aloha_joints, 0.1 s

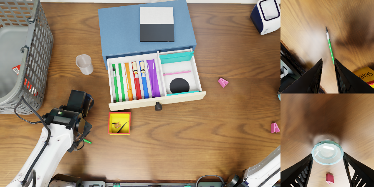R joints -38 129 96 -58 0 -7, 333 -506 26, -1 0 -100, -50 -87 0, 67. L joints -10 71 37 -56 -12 -64, 174 256 68, 4 21 -98, 81 -57 -10, 29. Camera 33 39 898, 33 0 -94, 0 -100 0
[-0.180, 1.238, 0.652, -0.986, -0.211, -1.120, 0.30, -0.666, 2.245, 1.682, -1.019, -0.005, -0.114, 0.70]

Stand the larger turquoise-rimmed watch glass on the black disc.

[-0.189, 1.214, 0.684, -1.003, -0.244, -1.409, 0.31, -0.666, 2.247, 1.685, -1.022, -0.005, -0.114, 0.62]
